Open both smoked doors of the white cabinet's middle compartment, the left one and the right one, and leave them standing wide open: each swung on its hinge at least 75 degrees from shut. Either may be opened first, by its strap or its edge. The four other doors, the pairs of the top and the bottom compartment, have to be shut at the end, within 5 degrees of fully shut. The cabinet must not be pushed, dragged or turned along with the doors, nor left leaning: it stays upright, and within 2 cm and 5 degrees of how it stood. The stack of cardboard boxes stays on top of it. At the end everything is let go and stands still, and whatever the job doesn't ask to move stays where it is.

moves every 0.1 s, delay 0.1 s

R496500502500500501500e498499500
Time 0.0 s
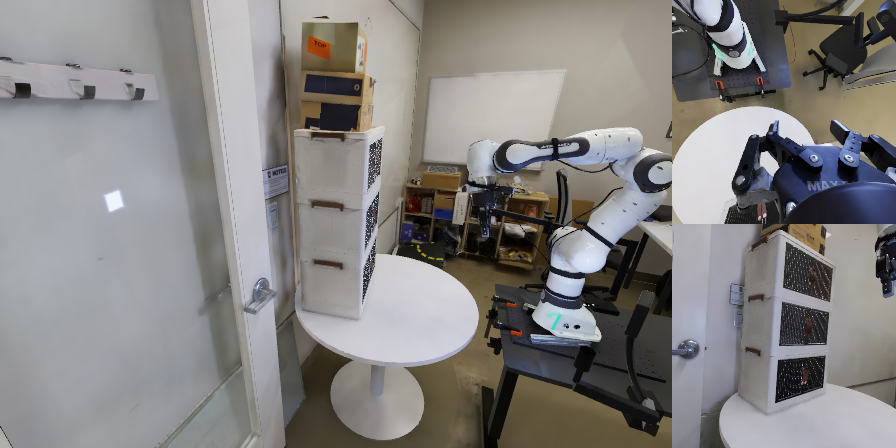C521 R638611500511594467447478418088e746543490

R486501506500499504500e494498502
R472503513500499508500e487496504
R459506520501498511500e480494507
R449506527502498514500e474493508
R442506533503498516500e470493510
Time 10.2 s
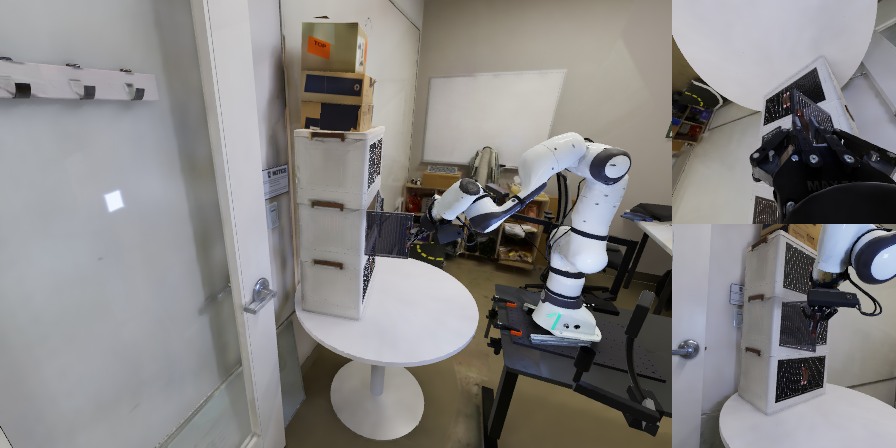C521 R574625527466577555415500448020e710540498

R499499498
R499499498
R499499498
R499499498
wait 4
R499499499500500500521
R499499499500500500521
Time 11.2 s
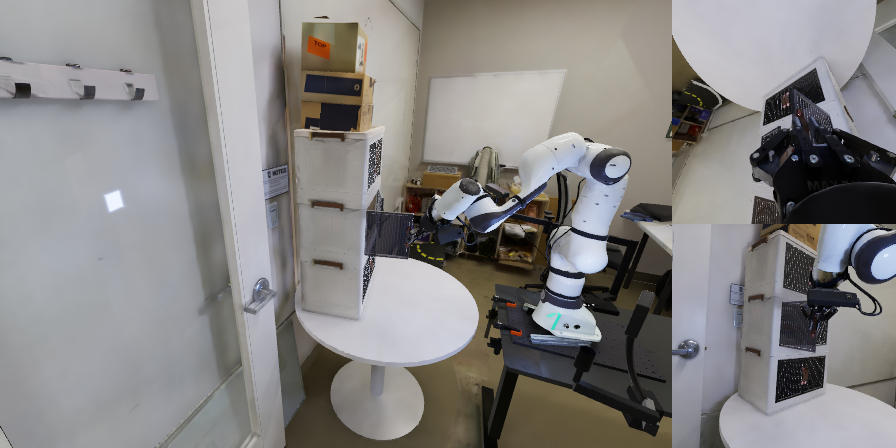C521 R574625526466577554415500447020e710540497

R500499495500500500521
R506504494500501499513
R513504488500501499505
R521501486
R527501503500498500500
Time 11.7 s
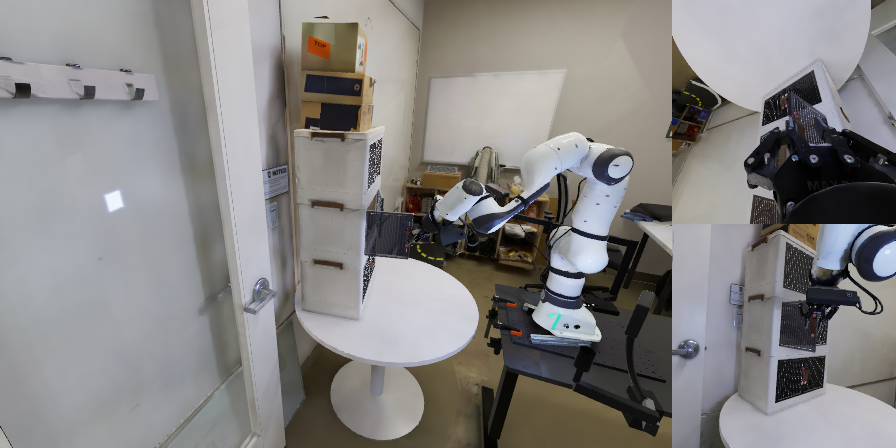C521 R577624521466577554415500447041e713539497

R528502521500494500500
R518504522499495500500
R511504520499495500500
R507503521500493499500
R507503536500489500500
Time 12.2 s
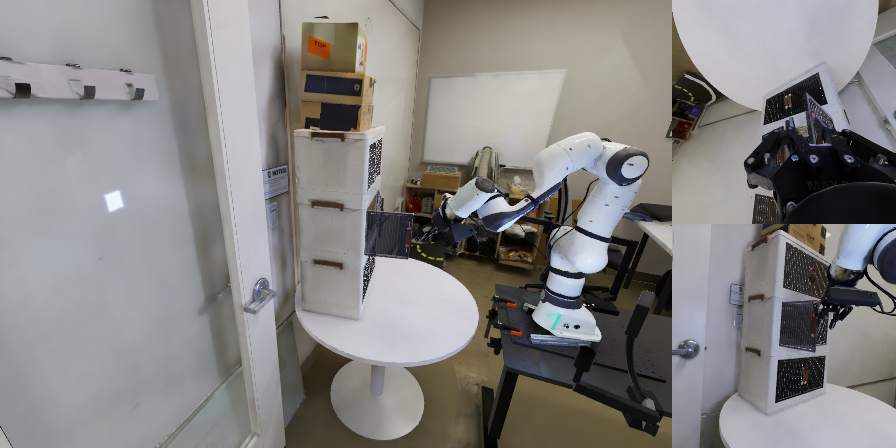C521 R584624529461577551421501439041e722539496

R505503537499487500500
R502503522499492500500
R498503522499493500500
R495503526500490499500
R494504536499488500500
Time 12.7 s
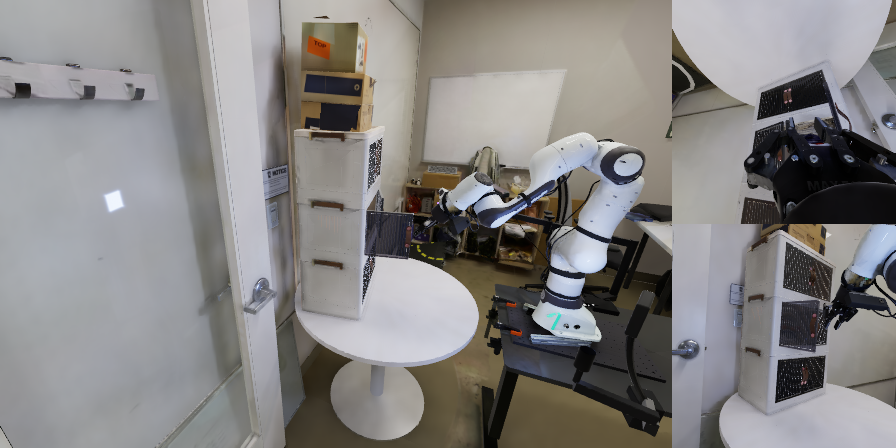C521 R585624544452576543433501425041e724539499

R489504533499489500500
R484504526499490499500
R485503523499493499500
R485503525499493500500
R485504525499491500500
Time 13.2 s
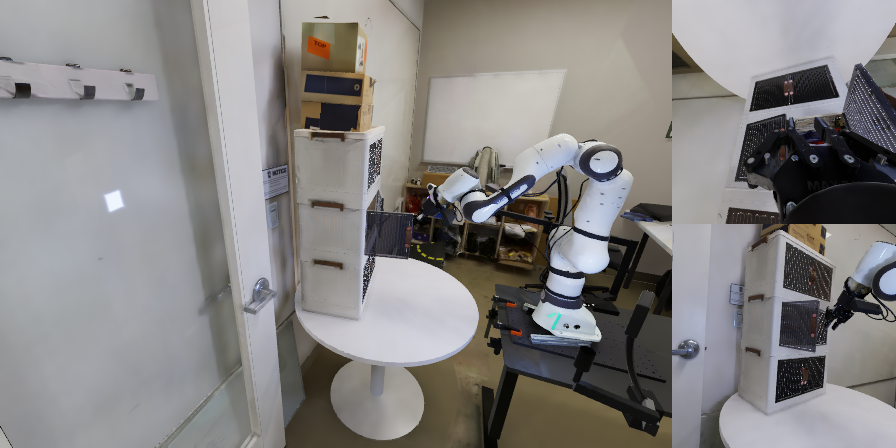C521 R578624561445576533449501414041e715539506

R486504525499492499500
R485504524499492499500
R486502522499492500500
R487502525499493500500
R492504513499496499500
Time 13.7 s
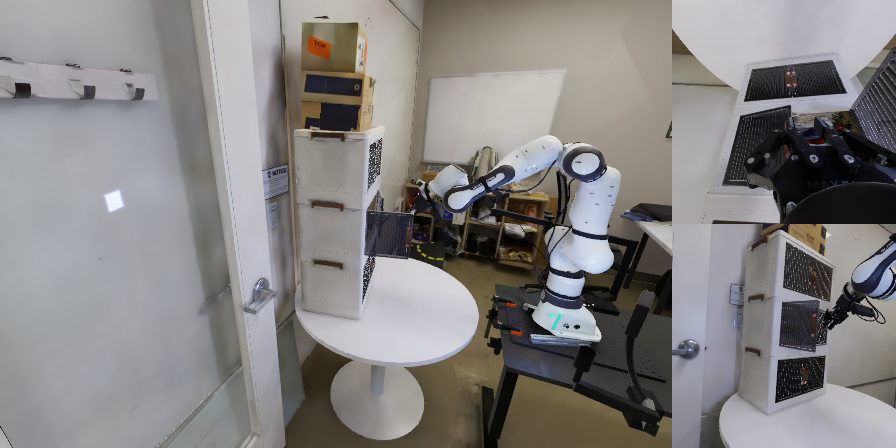C521 R571624573440576525461501408041e706541508

R493503508499497499500
R495503510499496499500
R494503513499496500500
R495504511
R496503506500498500500
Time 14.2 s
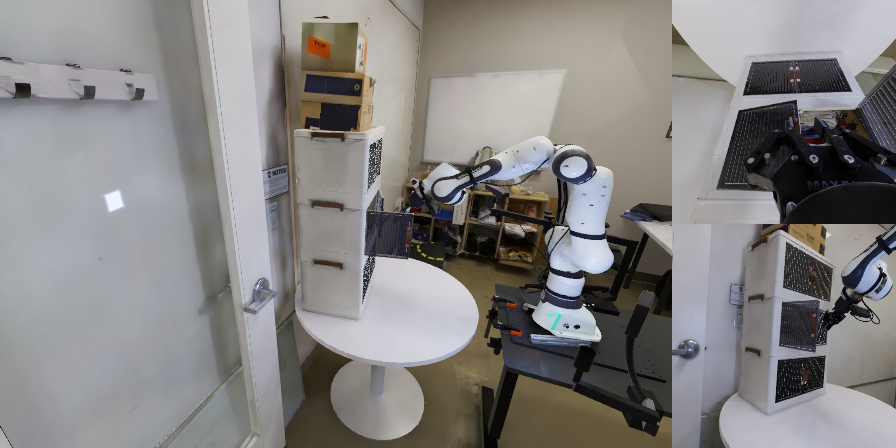C521 R567624580439576521468500405041e699543509

R497503505
R497503506499498499500
R497504506
R497503507499498499500
R499503504
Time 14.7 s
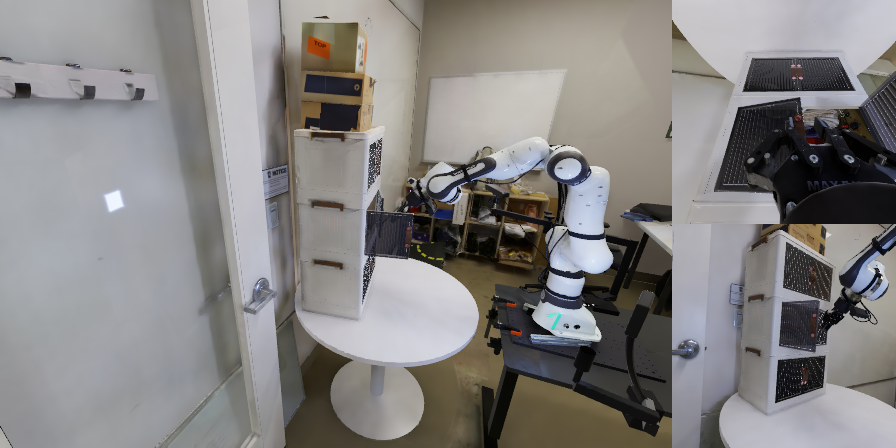C521 R565624583439577519471501404041e696544509

R500503501
R501503499
R501503499
R502503500
R501503500
R501503500
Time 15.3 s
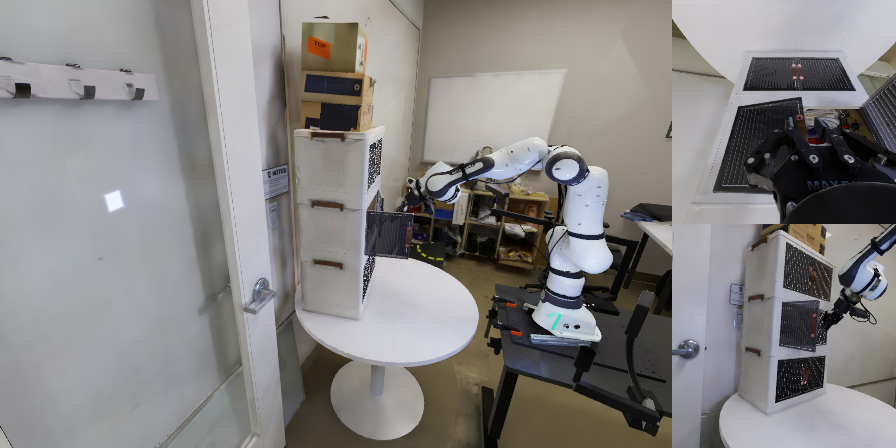C521 R565624584439577518472501404041e695544510

hold
hold
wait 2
R489501503
R478502507
R478502507
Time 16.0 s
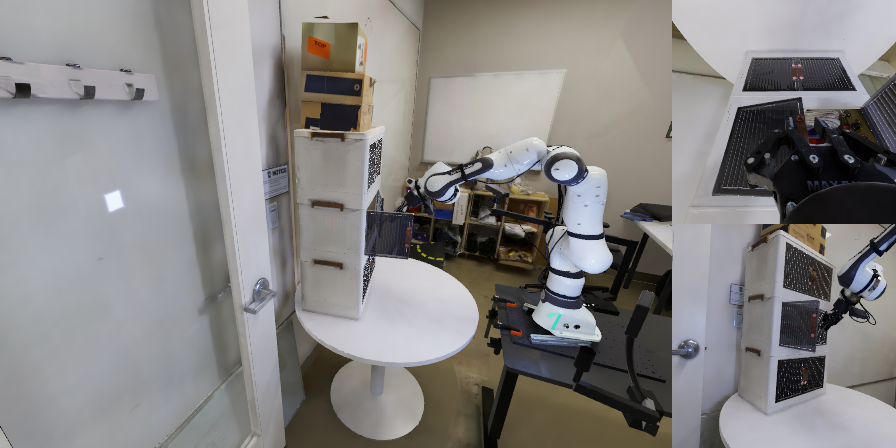C521 R563625584439577518472500404041e694545510

R487501505
R497497501
R499497500
R499500500500500501460
R499500500500500501460
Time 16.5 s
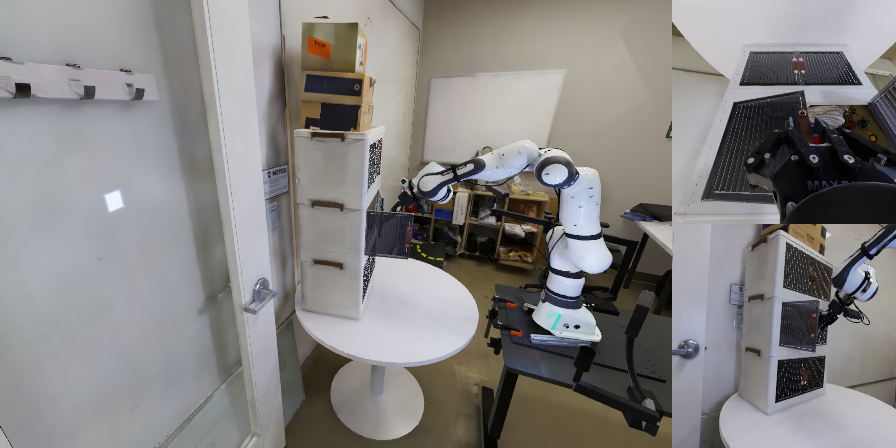C521 R558625586439577518472500404039e688547511

R500500500500500500463
R501500500500500500471
R509500503500497500480
R517500503501494500481
R528500505500490500481
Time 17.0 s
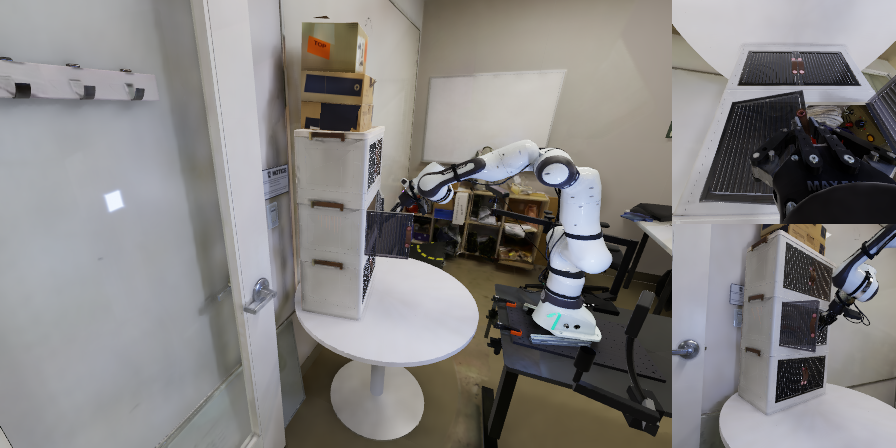C521 R560625585438577515476500403019e691546511

R532500507500489500490
R533499510500488500490
R531499511500488501490
R529499514500488501490
R529499515500488501490
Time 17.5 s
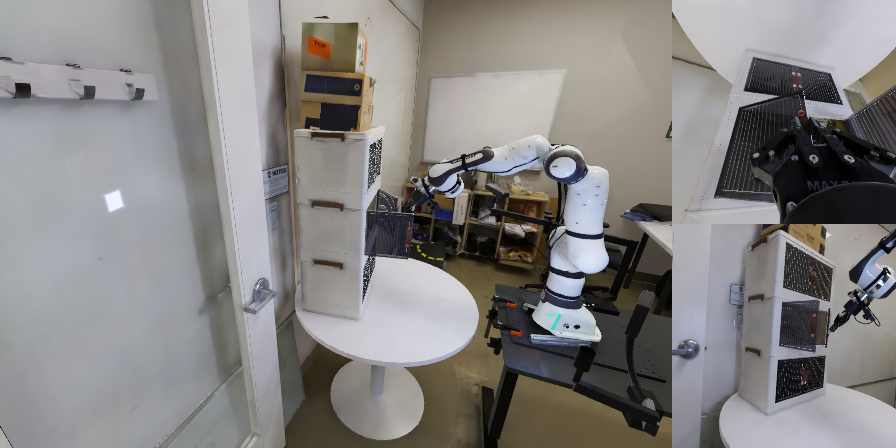C521 R575625589436577503496500400020e699543513

R527499517500489500490
R525499518500489500490
R524499521500488500490
R523499522499487500490
R521499524499488500490
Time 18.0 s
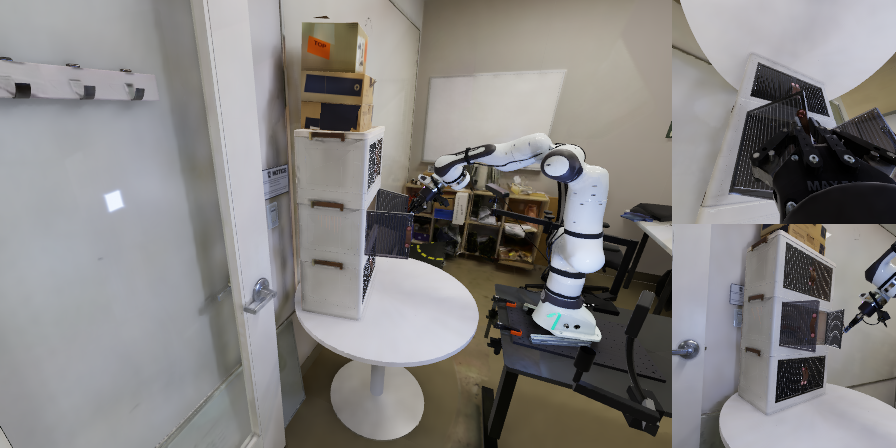C521 R590626600437577488520500402019e700544518

R518499522499489500490
R510499514500493500490
R507499512500494500490
R507499512500494500490
R508499515500493500490
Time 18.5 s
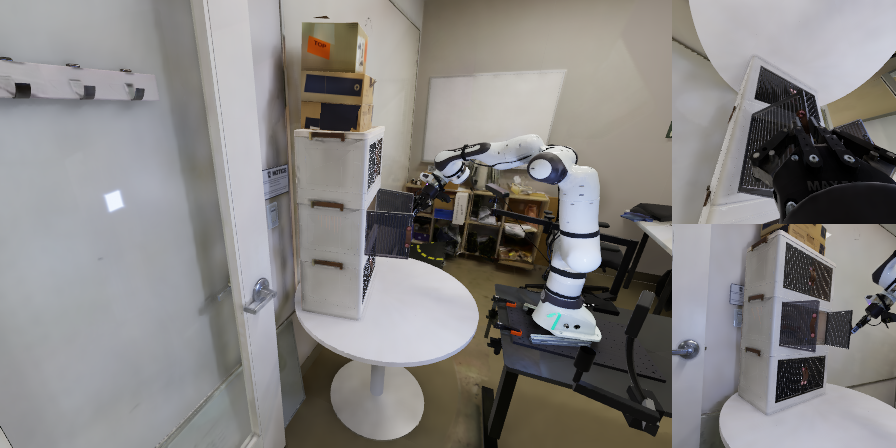C521 R596626608440577479534500406019e696547523

R507499512499495500490
R504499507499497500490
R503499505500497500490
R503499506
R503499507500497500490
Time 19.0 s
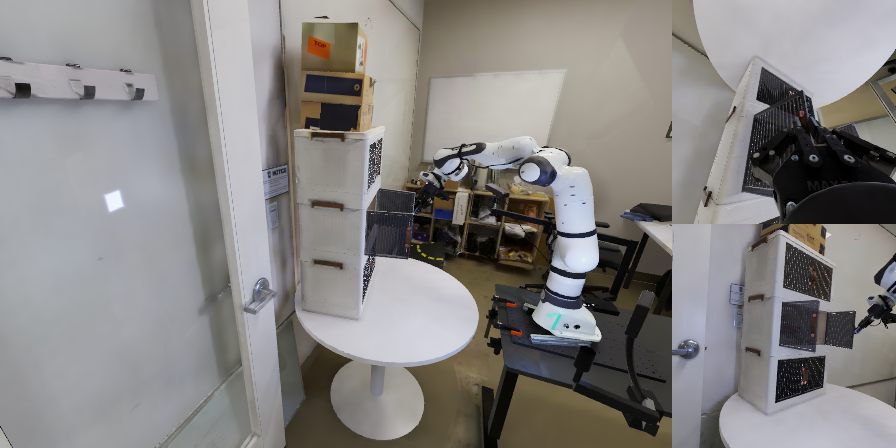C521 R598626613441577475539500408019e693550528

R504499508500497500490
R504499508500497500490
R503499506
R502499503
hold
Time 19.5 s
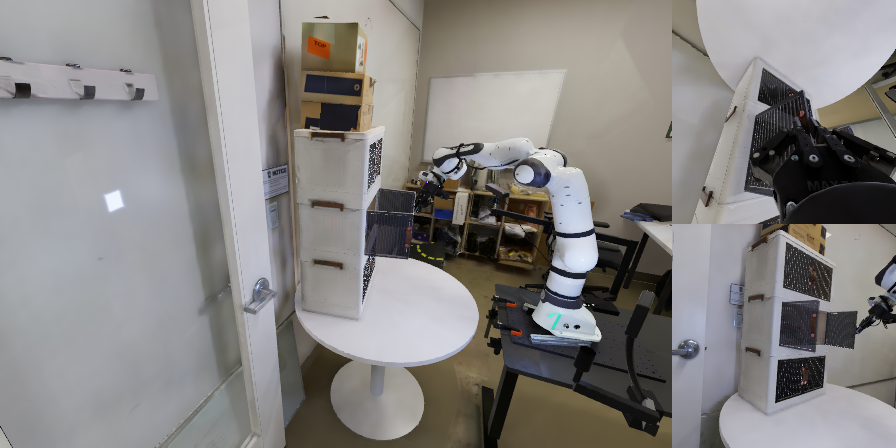C521 R600626616442577472543500410019e692551530

hold
hold
R501499501500499500522
R501499501500499500522
R504499504500500500521
R505500504499500500513
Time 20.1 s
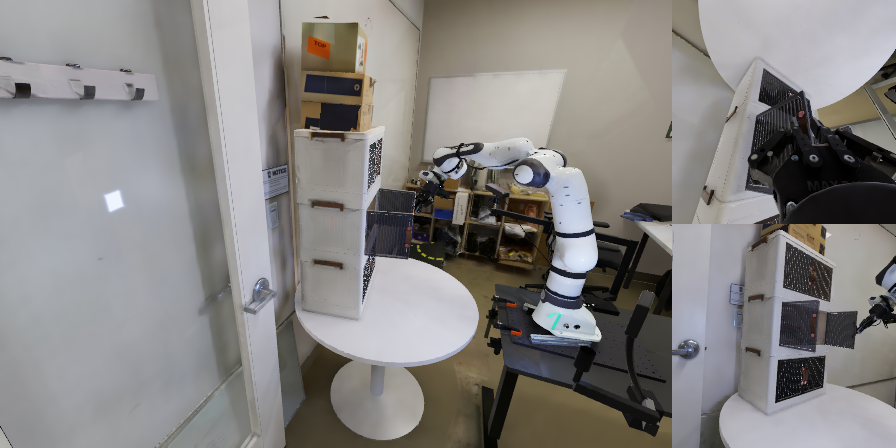C521 R601625617442577472543500410035e692551530

R513501503500500500505
R521501502
R527495495500502500510
R526490489500505500510
R520490489500505500508
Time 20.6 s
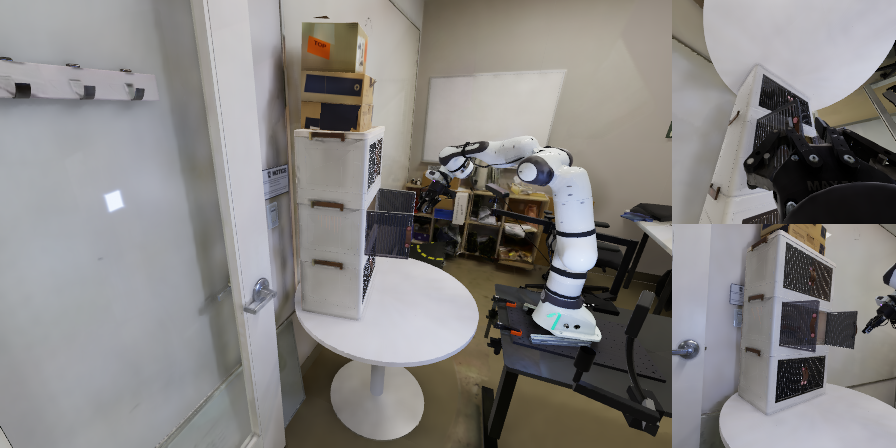C521 R610624618442577474541500409046e697549529

R518481490500506500537
R519470493500508500537
R513476494501506500535
R504493494500502500526
R495510500500500499518
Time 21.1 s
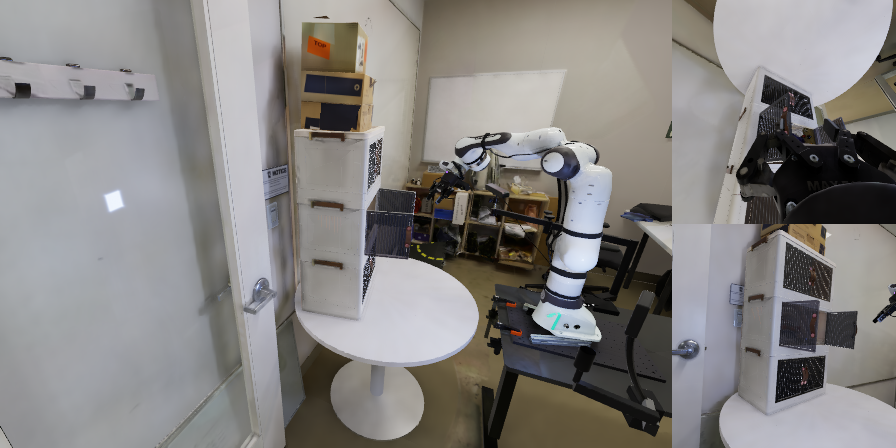C521 R620612613439576480531500405078e710543520

R494506501500499500509
R498496499
R499497498
hold
R498502500
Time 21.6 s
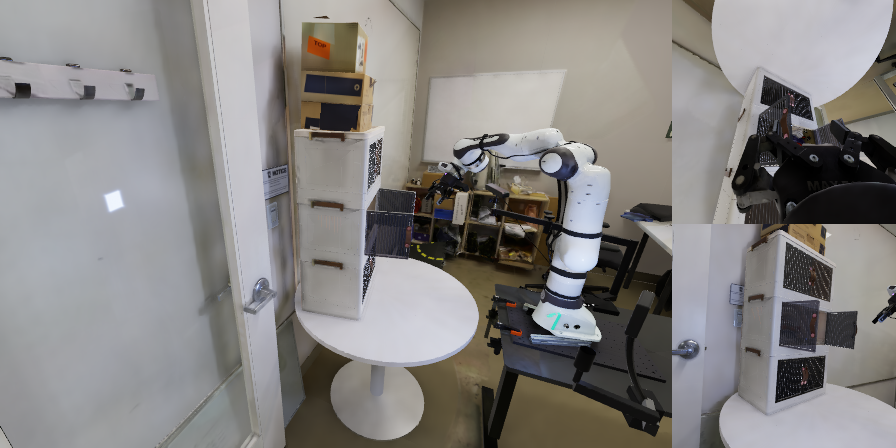C521 R619614614439576480531500405088e709543521

hold
hold
hold
hold
hold
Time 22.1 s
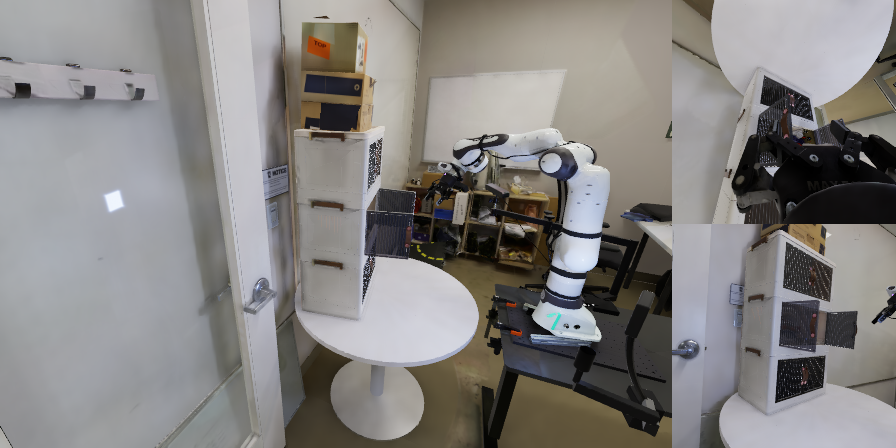C521 R619614614439576480531500405088e708543521

hold
hold
hold
hold
hold
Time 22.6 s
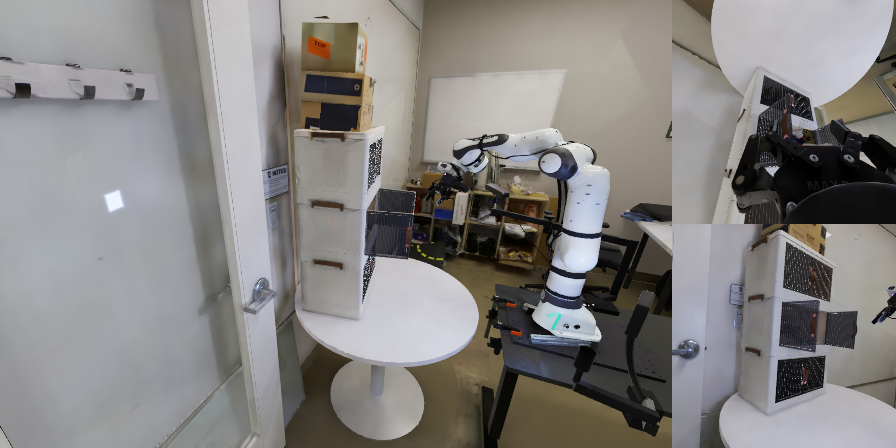C521 R619614614439576480531500405088e708543521

hold
hold
hold
hold
hold
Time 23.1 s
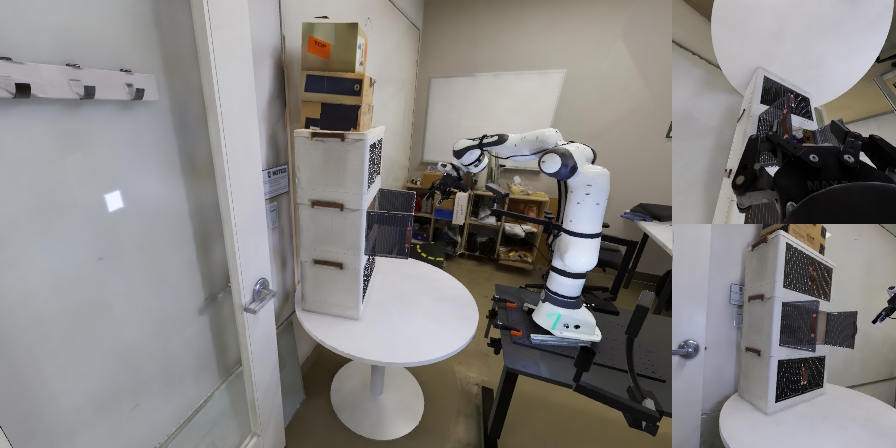C521 R619614614439576480531500405088e708543521

done
